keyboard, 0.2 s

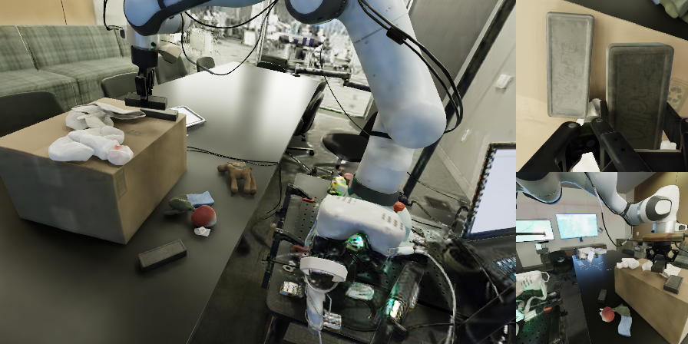R -325 313 849, -4 100 3, 11 3 -99, 52. Camera 664, 9 53 84, 99 -16 0

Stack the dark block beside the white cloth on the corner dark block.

> d3 r5 w30 e1 j1 x40
